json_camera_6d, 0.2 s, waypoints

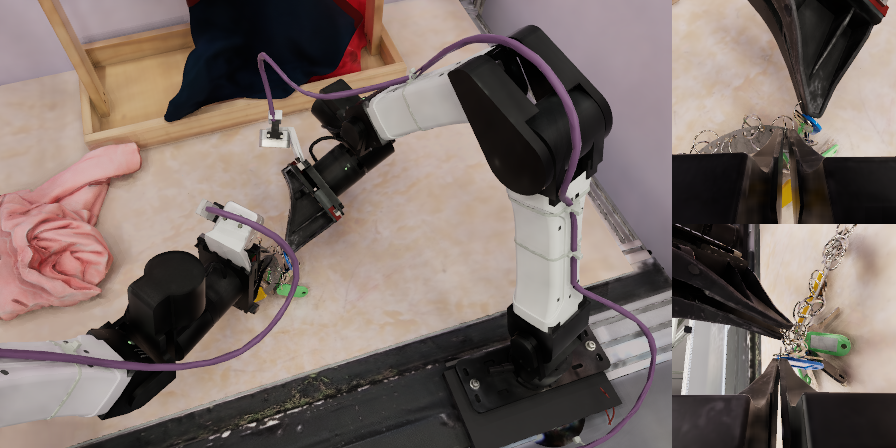R -65 26 734, -78 63 -4, -14 -10 99, 2. L -100 44 722, 47 -56 68, 87 42 -26, 6. Camera 724, -1 -52 -85
{"right": {"position": [-0.065, 0.026, 0.734], "rotation": [-0.617, -0.770, -0.163, -0.135, -0.100, 0.986], "gripper": 0.002}, "left": {"position": [-0.100, 0.044, 0.722], "rotation": [0.143, -0.711, -0.689, 0.869, 0.424, -0.257], "gripper": 0.006}}

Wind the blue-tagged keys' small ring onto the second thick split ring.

{"right": {"position": [-0.073, 0.027, 0.736], "rotation": [-0.625, -0.762, -0.170, -0.129, -0.114, 0.985], "gripper": 0.000}, "left": {"position": [-0.099, 0.044, 0.722], "rotation": [0.143, -0.711, -0.689, 0.869, 0.423, -0.256], "gripper": 0.000}}
